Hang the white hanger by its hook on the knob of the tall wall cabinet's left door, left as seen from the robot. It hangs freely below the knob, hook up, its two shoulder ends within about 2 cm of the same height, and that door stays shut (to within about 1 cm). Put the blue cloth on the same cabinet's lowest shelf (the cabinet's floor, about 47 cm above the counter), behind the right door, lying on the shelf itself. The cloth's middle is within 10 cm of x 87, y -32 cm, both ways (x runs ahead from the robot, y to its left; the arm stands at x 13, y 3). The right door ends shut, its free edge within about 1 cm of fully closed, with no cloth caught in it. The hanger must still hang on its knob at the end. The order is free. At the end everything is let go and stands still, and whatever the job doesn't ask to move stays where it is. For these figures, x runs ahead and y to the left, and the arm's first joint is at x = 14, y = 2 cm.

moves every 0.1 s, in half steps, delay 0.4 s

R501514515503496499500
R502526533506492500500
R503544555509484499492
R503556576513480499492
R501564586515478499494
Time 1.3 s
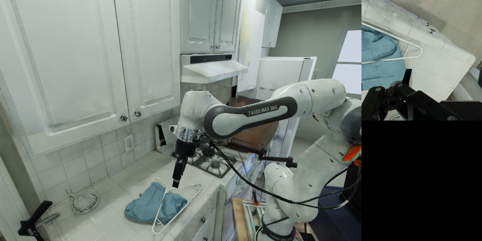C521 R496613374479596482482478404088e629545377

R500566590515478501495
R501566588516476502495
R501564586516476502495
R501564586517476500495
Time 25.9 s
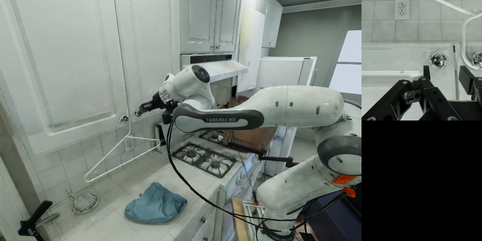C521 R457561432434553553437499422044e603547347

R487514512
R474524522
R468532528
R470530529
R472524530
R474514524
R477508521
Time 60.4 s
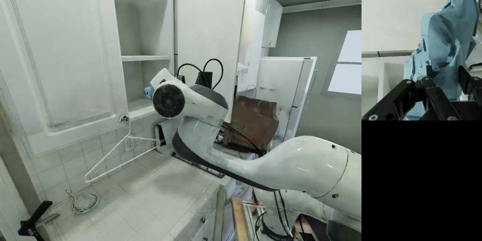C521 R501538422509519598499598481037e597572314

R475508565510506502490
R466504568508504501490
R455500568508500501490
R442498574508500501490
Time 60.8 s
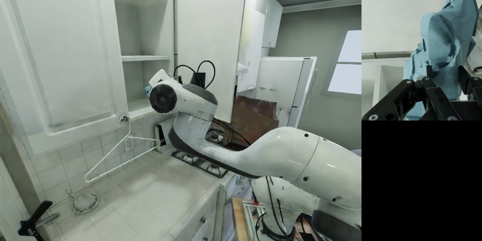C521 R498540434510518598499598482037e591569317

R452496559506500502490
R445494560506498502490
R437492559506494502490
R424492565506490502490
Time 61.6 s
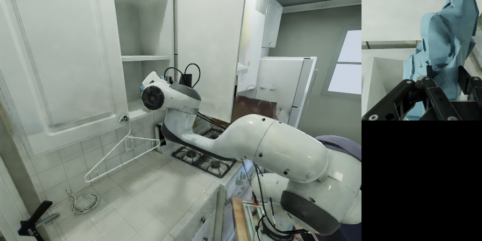C521 R487542453508516598500599484037e578565326

R415504555503468503490
R410506558501464503490
R419506550501468503490
R419516549497466501490
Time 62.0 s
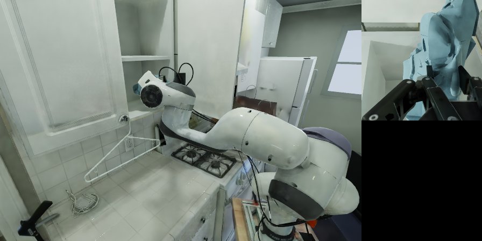C521 R478542460499515599501599485037e574562332

R414520546496464499490
R423520539496468499490
R420524542494466498490
R420524542495466496490
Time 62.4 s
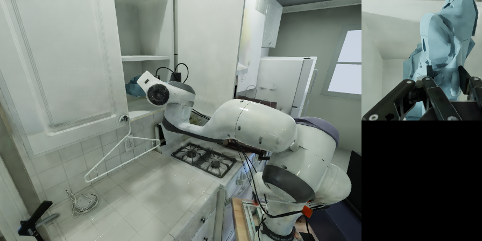C521 R467543468482515597503599485036e573558339

R426520536495470496490
R437526530492472493490
R449528521488476491490
R456530513486478491490
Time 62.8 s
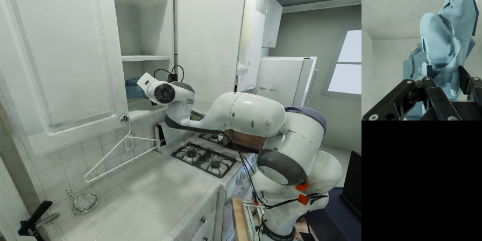C521 R457547473466518592505598483036e572553348

R465522508490482492490
R473520503490484492490
R480518501492488493490
R484520498492490493490
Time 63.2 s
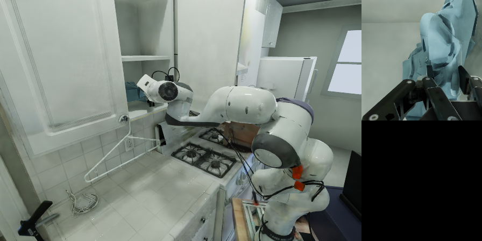C521 R450552478456524586510597478036e572550358

R487522495492492493490
R488524491490492492490
R489526489490494492490
R491524490490496492490
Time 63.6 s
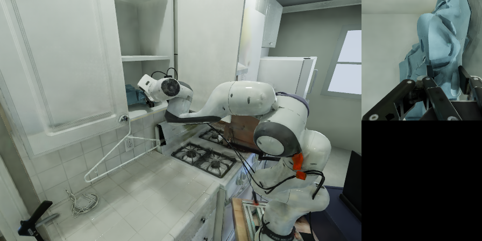C521 R448555480451530582514595474036e575547366

R493518491494498493490
R493512491496500494490
R495508490498500495490
R495506490
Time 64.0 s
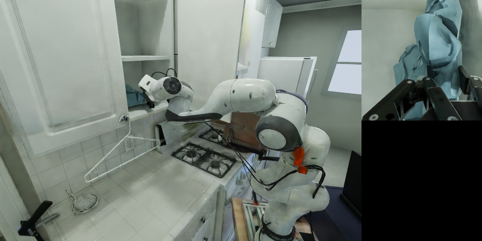C521 R447558480448535578517594470036e577545370

R497504490
R497502492
R498500495
hold
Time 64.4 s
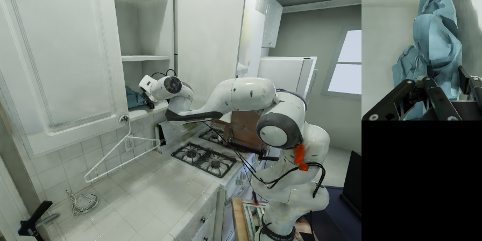C521 R446559480448536577518593469036e578545372

hold
hold
R501500503500500500534
R501500503500500500534
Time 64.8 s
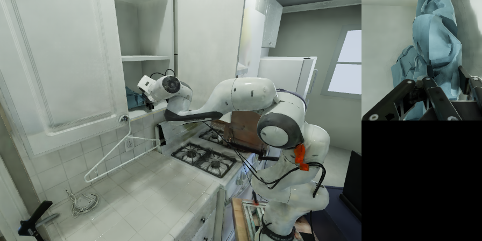C521 R446559478449537577520593469036e578545372

R501500503500500500534
R501502503500500500527
R501502503500500500519
R501502503500500500510
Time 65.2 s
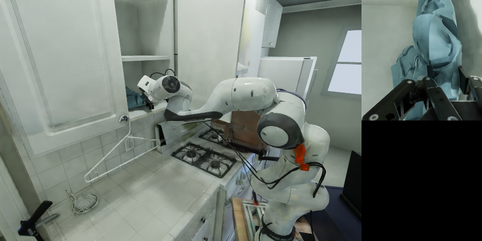C521 R446559478449537577520593469039e578545372

hold
hold
hold
hold
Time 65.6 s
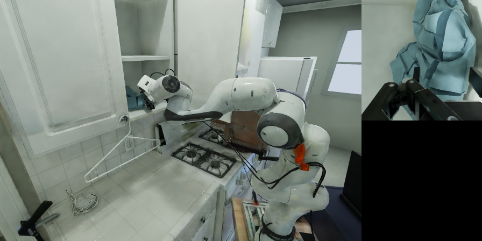C521 R446559478449537577520593468069e578545372

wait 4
R507498488
R516494476500502500500
R533484453
R548478435503506499500
R545482444503506499500
R555478440503508499500
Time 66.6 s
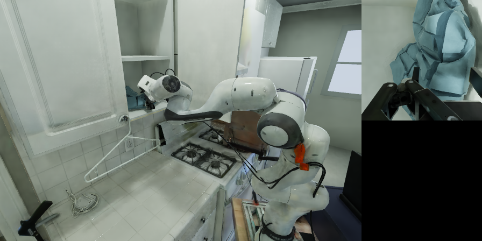C521 R446559478449538577520593468069e578545371

R564476439501508498500
R561480446501508498500
R575466437498506495500
R587454428496504494500
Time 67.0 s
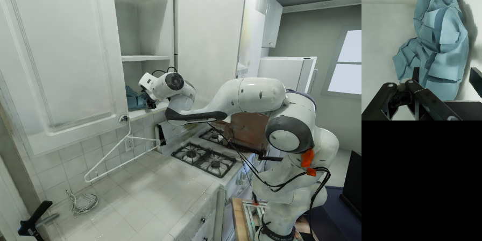C521 R449556471448538577520593468069e582545365

R601438419492502493500
R610428413490500492500
R616428414488498491500
R619430417487496489500
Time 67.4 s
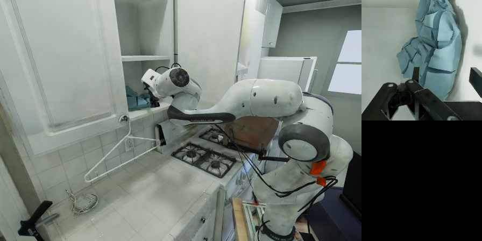C521 R456550463450539577520592467069e588545356

R623432425485492488500
R621432430485490488500
R620428438483486487500
R616428442482484487500
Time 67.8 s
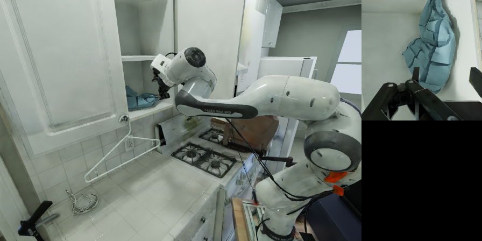C521 R469538451451544575523590463069e600546348

R615428445482482487500
R612426448482482487500
R577452467486486491500
R542476486489492494500
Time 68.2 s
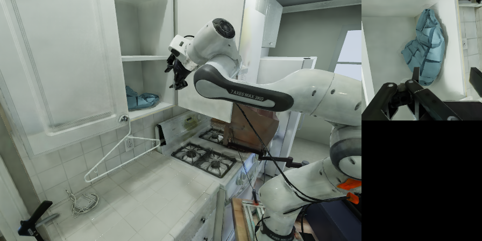C521 R487525440450551570530586459069e612549344

R512500502493496497500
R500512511493498497500
R499512513493498497500
R499510513494498498500
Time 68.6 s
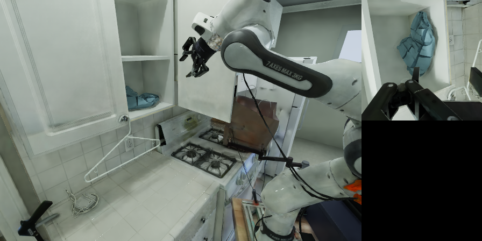C521 R503514431447557563537582457069e620550344

R500506511
R500502506
hold
hold
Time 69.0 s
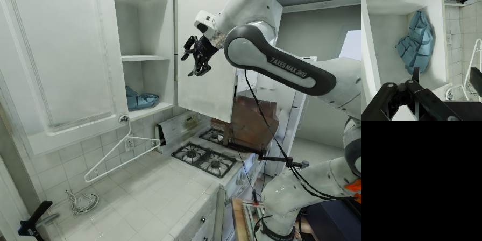C521 R504514431447559561539581456069e621550344

hold
hold
hold
hold
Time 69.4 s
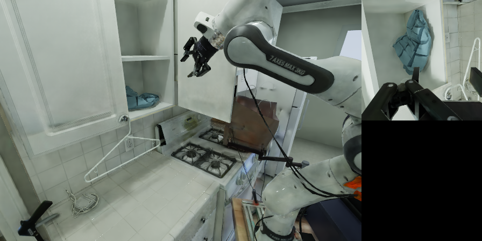C521 R503515432447560560539580454069e621549346

hold
R524496492499500497494
R545490483498498495494
R568482472496496494481
R584478464496492494486
R591476458493492495488
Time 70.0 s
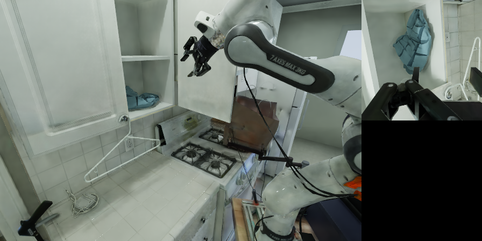C521 R503515432447560559539580454069e622549346

R569484464495492496500
R565486463494492498487
R565486463493490495487
R573484459491490495489
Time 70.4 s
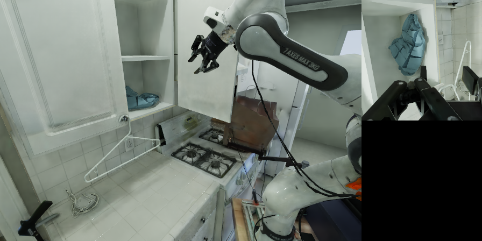C521 R513512429448563558543577454050e625550346

R558486466493490497500
R561484463493490497486
R564484462493490497486
R574480457493488497489
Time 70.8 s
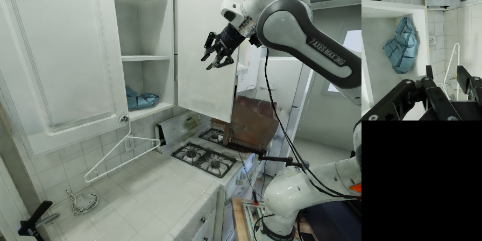C521 R525510424449566555547575453037e629552345

R556482466494490500500
R561482468494490498488
R565482469493488497487
R576480469493488497489
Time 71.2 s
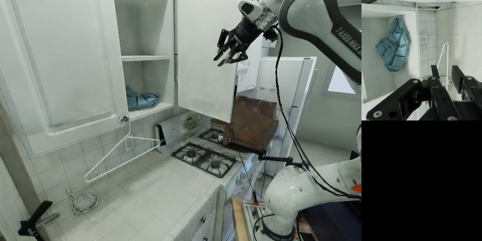C521 R535507420449570551551572452023e633554345

R557482474494490498500
R559482492494486500492
R563486509494484498492
R572486523494482498494
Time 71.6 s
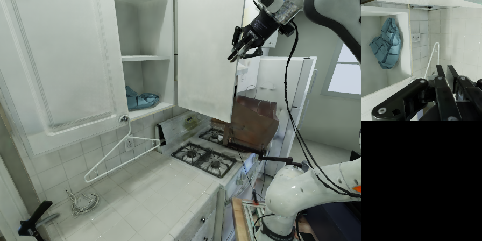C521 R547505416450572547554569452010e635554346

R550486519496484500500
R541486533497484501500
R535490548497482501500
R540492562497482501499
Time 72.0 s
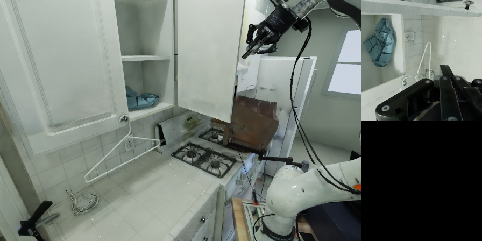C521 R560503416449575542559566454001e638555349

R529492554497486501499
R528490556499484502499
R529490558500484500499
R538490568502482501499
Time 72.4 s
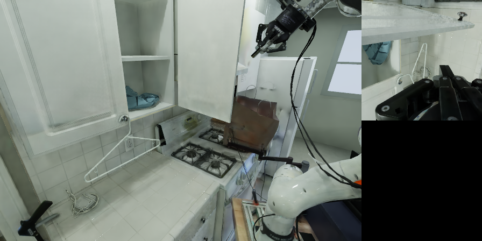C521 R568503421446575538562566457001e641554352

R530490556499486502499
R521490564499486502499
R513488571501486503499
R509488583502484501499
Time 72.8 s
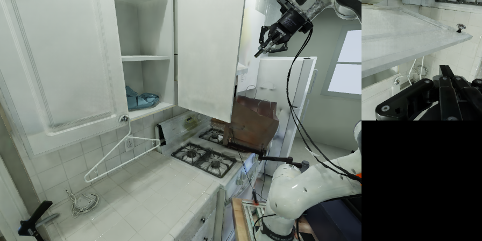C521 R574503430444576533565565461001e642553358

R477488577502488501499
R445486565500492500499
R417484554
R427482541
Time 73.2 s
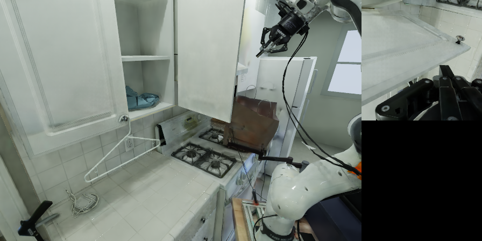C521 R579503441441576529567565466001e642552365

R419480533504500506499
R415480527503500508499
R420480519503500510499
R423482494503500510499
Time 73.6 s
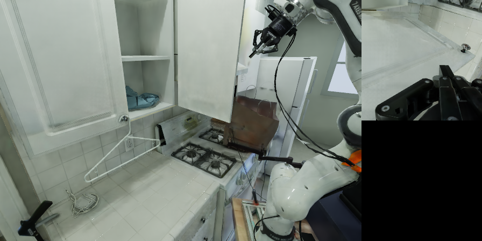C521 R573504450442577525570563468001e639549372

R426482470502502511499
R423482449503504516499
R420488435504508519499
R436494444502508518499
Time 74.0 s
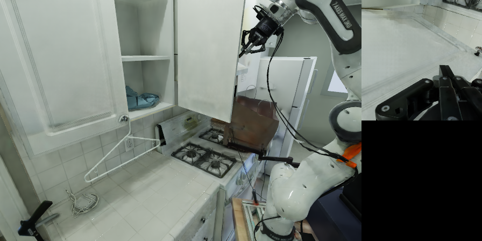C521 R563504454442578526571563470001e634547374

R430500441504508519499
R425502444505510521499
R421504444505510521499
R414506444506510524499
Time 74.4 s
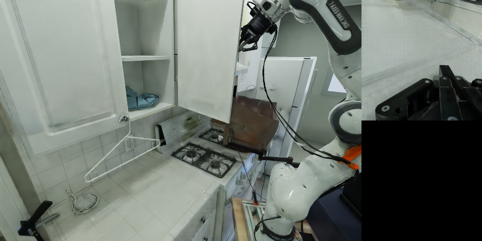C521 R553501448440575528569566471001e633546373

R412508445506512524499
R413508448506512524499
R411510453505512521499
R409510459505512521499
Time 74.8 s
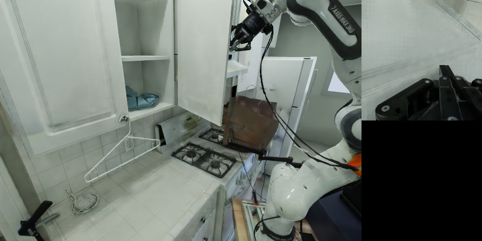C521 R542500440436570531564571472001e635548368

R408508465505512521499
R406508471507512522499
R405506475507512522499
R407506480507512520499
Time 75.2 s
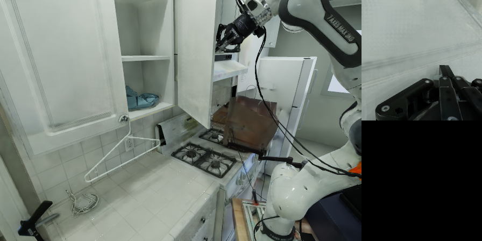C521 R529500433431564535558577473001e637549363

R405506485506514519499
R403504491506514519499
R401502497508514518499
R398502504508514518499
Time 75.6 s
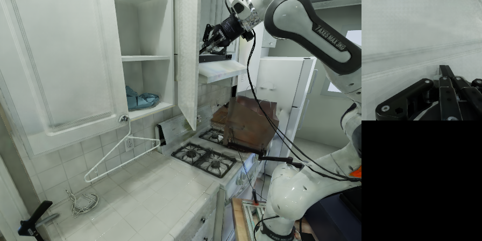C521 R515500428427557539551582475001e635549360

R398502508508514518499
R400500511506514517499
R399500517506514517499
R400498522506514517499
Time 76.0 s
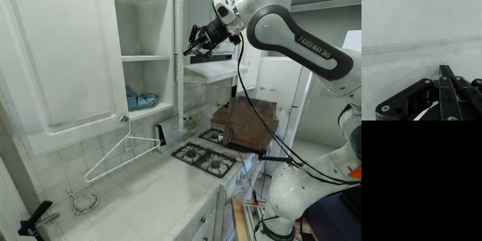C521 R499500425425550544544587476001e630548358

R400496526506512517499
R399494530506512517499
R397490534506512517499
R399486534507512515499
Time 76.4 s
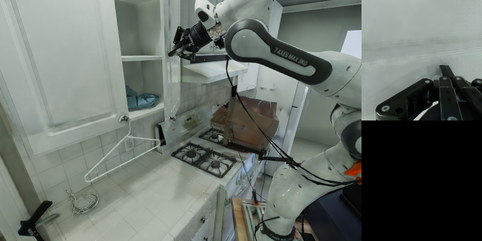C521 R487501426424544548538590477001e624546359

R400486539507510515499
R398484543506510517499
R402484544504508517499
R425484534503506514499
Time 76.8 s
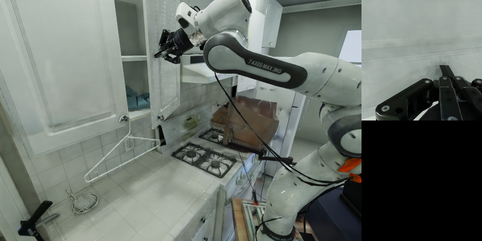C521 R473502429424539552533592479001e615544360

R437482532501506513499
R446480529501506513499
R451480526501506513499
R461482519502504511499
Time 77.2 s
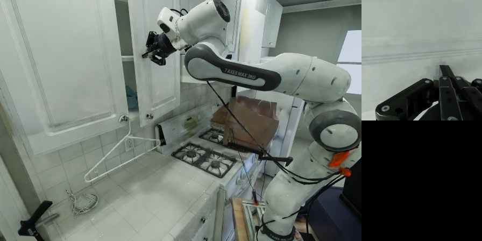C521 R460503434425534556529594482001e605542364

R463484518502502511499
R468484516500502511499
R471486515500502511499
R474486512501502509499
